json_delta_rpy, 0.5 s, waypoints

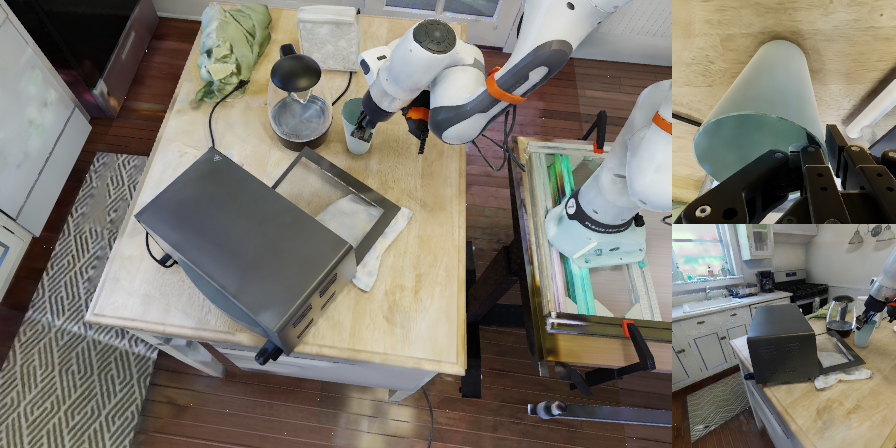R 532 -144 110, 36 -16 -92, 15 98 -11, 12. Camera 515 520 931, 5 -46 -89, -100 -9 -1

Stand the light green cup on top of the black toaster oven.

{"arm": {"position": {"x": -0.3, "y": -0.7, "z": 5.8}, "rotation": {"roll": -0.2, "pitch": 0.2, "yaw": 0.0}, "grip": 0.00}}
